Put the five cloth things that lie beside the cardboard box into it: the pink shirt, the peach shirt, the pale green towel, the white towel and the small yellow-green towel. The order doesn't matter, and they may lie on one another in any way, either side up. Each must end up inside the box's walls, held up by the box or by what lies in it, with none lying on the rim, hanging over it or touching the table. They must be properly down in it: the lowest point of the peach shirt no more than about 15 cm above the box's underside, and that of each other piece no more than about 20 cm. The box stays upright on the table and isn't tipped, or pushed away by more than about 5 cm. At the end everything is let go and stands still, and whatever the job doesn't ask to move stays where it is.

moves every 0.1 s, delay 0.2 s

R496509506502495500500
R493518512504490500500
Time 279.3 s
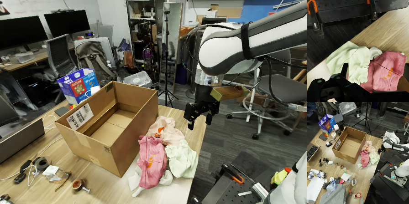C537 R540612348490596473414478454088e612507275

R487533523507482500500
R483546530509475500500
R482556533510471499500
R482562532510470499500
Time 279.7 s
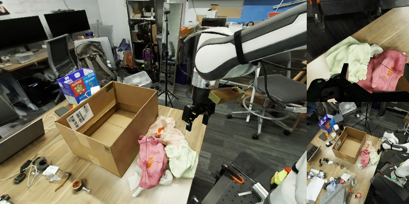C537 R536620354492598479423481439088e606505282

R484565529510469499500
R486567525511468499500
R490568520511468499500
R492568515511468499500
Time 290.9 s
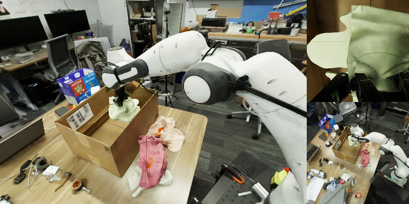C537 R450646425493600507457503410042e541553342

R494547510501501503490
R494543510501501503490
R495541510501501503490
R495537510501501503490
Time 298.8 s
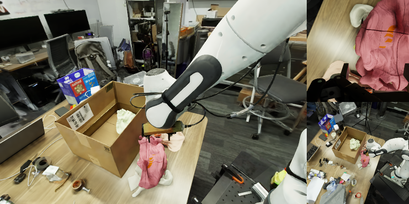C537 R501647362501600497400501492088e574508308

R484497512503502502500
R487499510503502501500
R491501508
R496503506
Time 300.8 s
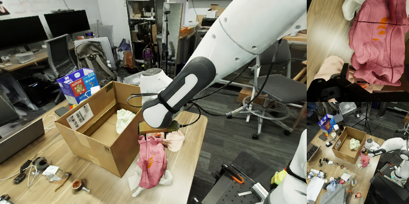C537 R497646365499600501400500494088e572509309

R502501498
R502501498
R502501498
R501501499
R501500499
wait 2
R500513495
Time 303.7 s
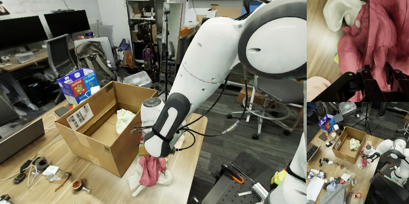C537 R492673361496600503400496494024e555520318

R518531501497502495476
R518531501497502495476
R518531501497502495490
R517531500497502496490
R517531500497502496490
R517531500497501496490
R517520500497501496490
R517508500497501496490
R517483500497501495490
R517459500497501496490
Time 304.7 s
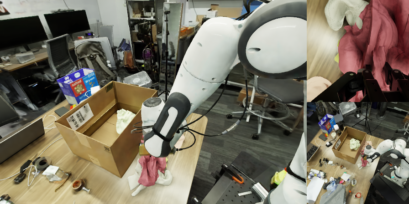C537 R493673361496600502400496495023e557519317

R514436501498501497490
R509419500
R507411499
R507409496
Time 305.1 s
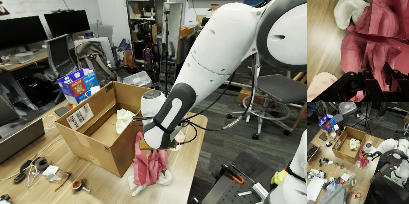C537 R495657362499600500400499496022e566513312

R507411495
R506414496
R504415498
R501416499
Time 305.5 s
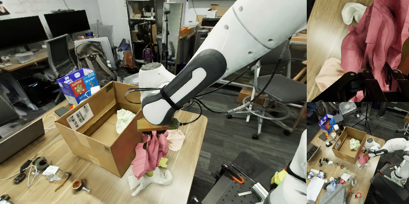C537 R496634361499600500400499496022e580506304

R499416500
R498416500
R497427500
R496439499
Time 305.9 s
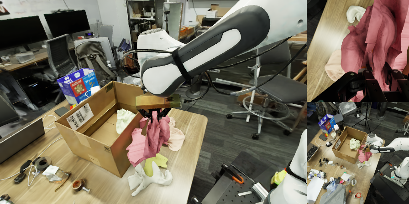C537 R498609361499600501400499496022e592504297

R495463499
R494482499
R493495500
R493501500
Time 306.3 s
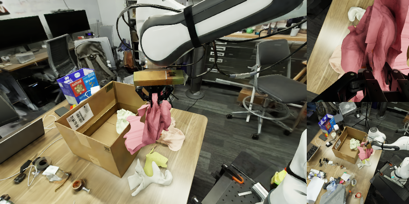C537 R498593361498600501400498497022e597504294

R493501501
R493501502
R495500502
R498499502
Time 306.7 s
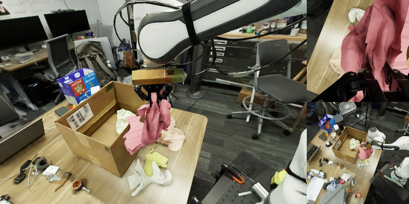C537 R497593361499600500400499496022e596504294

hold
hold
hold
hold
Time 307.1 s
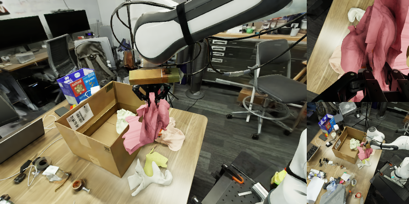C537 R496593361500600500400500496022e594504295

hold
hold
hold
hold
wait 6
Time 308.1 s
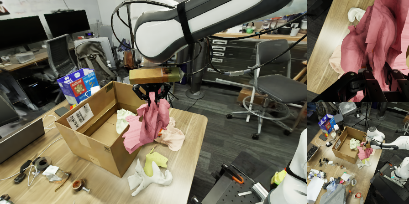C537 R496593362500600500400500496022e595504295

R501502499
R500502499
hold
hold
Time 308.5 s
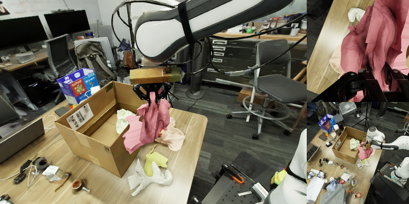C537 R497593361500600500400500496022e595504295

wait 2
R493487504501502501490
R487473508501504502490
R467460521502509504490
R450451531502513505490
R433460540501515505490
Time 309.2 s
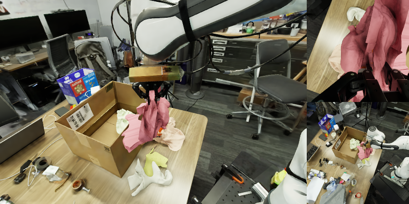C537 R495588363497600502400497499022e593504296

R421473547500515504490
R412491551500515503490
R408502554499516503490
R406509555499516503490
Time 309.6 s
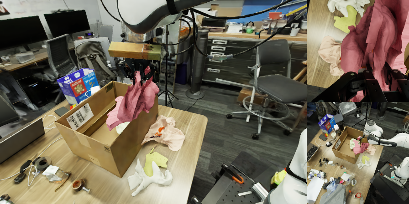C537 R475575376489599507402488514022e581507303

R406511556500516504490
R410523554500515504490
R414535551499515504490
R429556542498511502490
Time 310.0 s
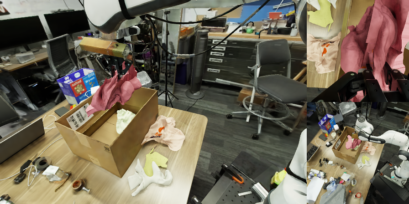C537 R452578390486598511405483527022e561516314

R442573535497507499490
R460586526496504498490
R472592520496503498490
R481594515496503498490
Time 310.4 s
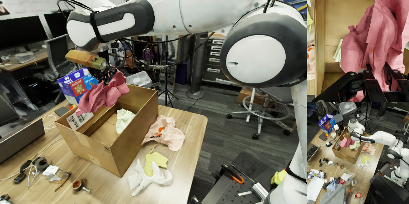C537 R439595397488599510407485533022e547527321

R487593512496503498490
R489587509496503499490
R491582507497502499490
R492575506497502500490
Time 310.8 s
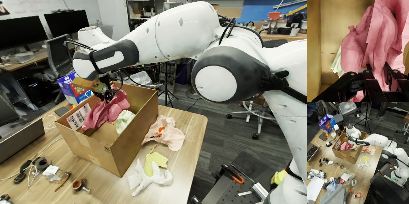C537 R436622399493599507406491534022e539538326

R493569506498502501490
R493562506498502502490
R494557505499502502490
R495552505499502502490
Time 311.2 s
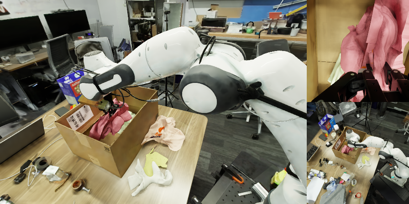C537 R435642399495600506406493534022e535546329

R495550504498502502490
R496547503498502502490
R497546503498502502490
R497543504498502502490
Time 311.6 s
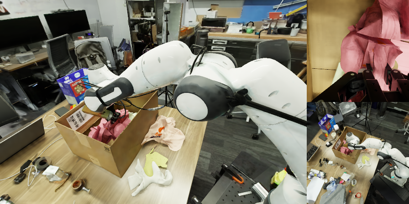C537 R434654400494600507406492534022e532552330

R498542504498502502490
R498533504498502501524
R499528504498502501526
R501525503498502501526
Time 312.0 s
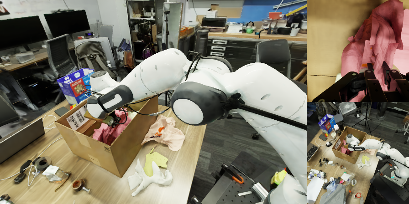C537 R433660400493600507406491534018e531555331

R501525503498502501525
R500521504498502501515
R499516504498502501506
R497510503
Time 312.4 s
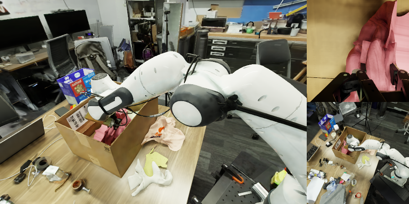C537 R434664400494600506406492534044e531557331

R495505502
R495502500
R496500499
R498499499
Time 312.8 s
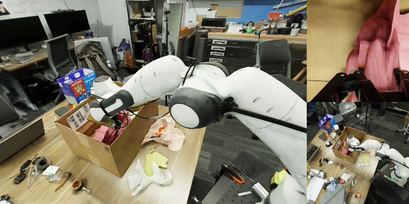C537 R434667401493600505407492536044e530559332

hold
hold
R502500499
R502500499
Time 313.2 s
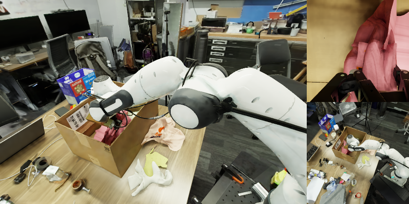C537 R433667401492600505407491536044e530560333

R502500499
R502500499
R502500499
R502500499
R502500499
R502500499
R502500499
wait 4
R502484499501495500500
R503469499501490500500
R505442498502481499500
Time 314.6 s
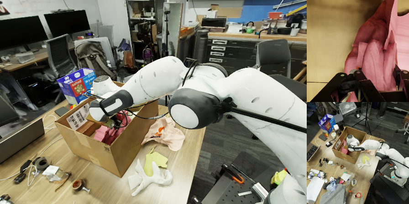C537 R433667401493600505407492536044e531559333

R508420496502474498500
R512405495502469498500
R514400494502467498500
R524404494503466497500
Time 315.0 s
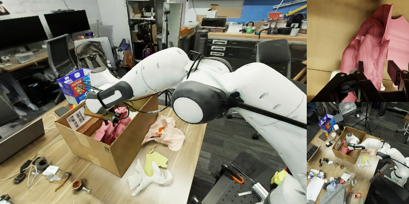C537 R432649401491600505402491518044e534552332

R531410495503466497500
R551428499504466497506
R568442502503466497506
R587466504503466497513
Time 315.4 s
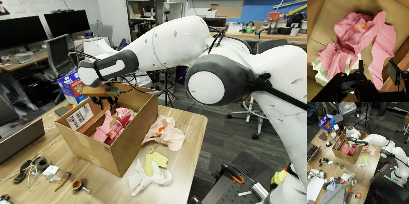C537 R437620401490599504401491486045e542538330

R598482504503466496508
R603494502504466497515
R602500501505466499508
R600501500505466500515
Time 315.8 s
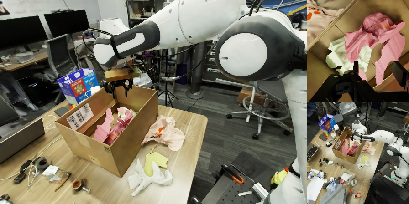C537 R461611406493600502410494456059e556524327

R599501499505466500508
R597501499504466501515
R594502500504467501508
R587518500504470502512
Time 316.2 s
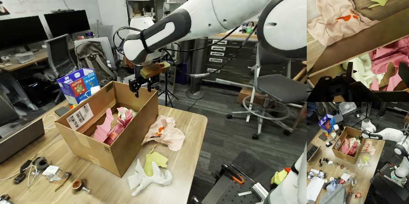C537 R494612409495600502432497427080e571514321

R579533502504474502505
R556557500504482503500
R536574499503489503500
R516585498503493502500
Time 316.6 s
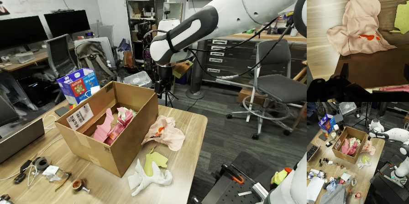C537 R516622411494600502449498414088e578511319

R504590500503495502500
R498580503503496502500
R496568506502497502500
R495541507502497502500
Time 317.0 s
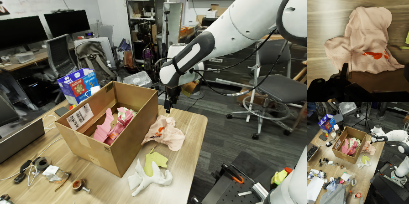C537 R520645409494600502451498413088e576514324

R495519508503497502500
R494502509503497502500
R494495509503497503500
R495494508503497503500
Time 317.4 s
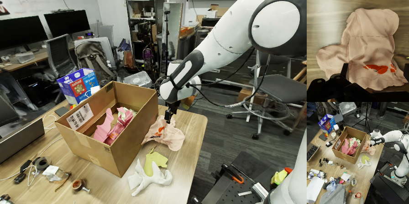C537 R520657409494600501452498413088e572518331

R496496506503497502500
R498497505503498502500
R499498503
hold
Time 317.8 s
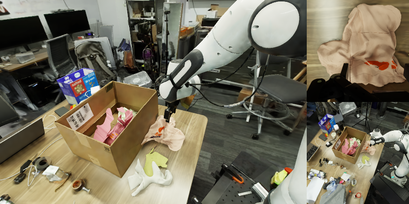C537 R519655411492600503453499412088e572518331

hold
R502500498
R502501498
R502501498
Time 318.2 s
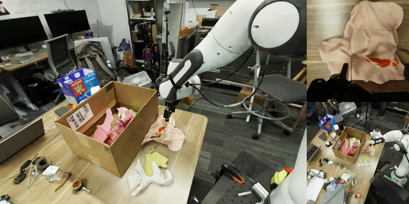C537 R518655412491600504454499411088e572518331

R502500498
R501499499
R501499499
hold
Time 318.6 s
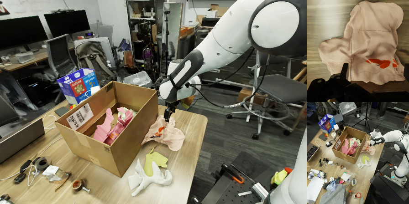C537 R518656411491600504454499411088e572518331

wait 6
R499515503500501500500
R498531506500502501500
R497546509
R496557511500502501500
